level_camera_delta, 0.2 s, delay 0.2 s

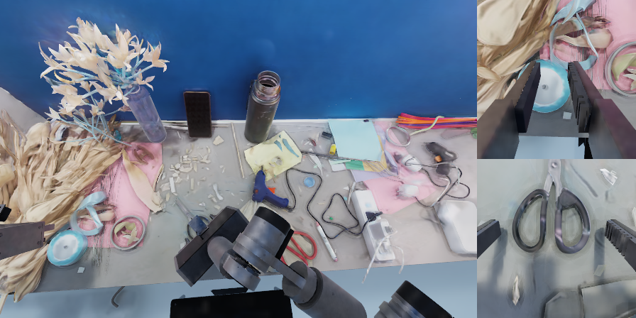R -68 592 74, -30 91 30, 70 0 71, 81. L -394 484 59, -3 96 29, 100 1 9, 21. Camera 622, 5 90 44, 100 -6 0

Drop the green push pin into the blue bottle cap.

R501479501500500501501 L500500500500500500499
